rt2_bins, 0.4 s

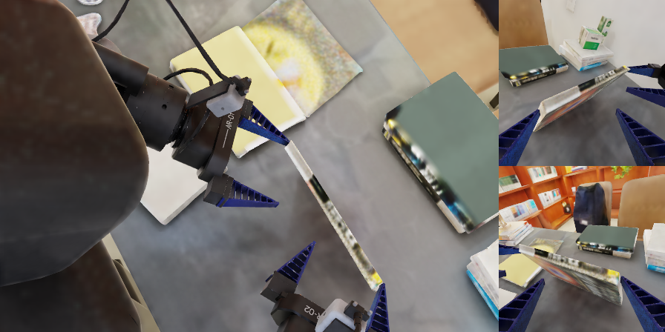R 315 -146 170, 80 53 -29, 50 -85 -17, 103. L 308 14 169, 64 -70 -33, -63 -72 31, 103. Camera 142 -196 975, 16 28 -95, 87 -50 0

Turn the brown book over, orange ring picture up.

0 128 128 128 128 128 128 0 128 128 128 128 128 127 0
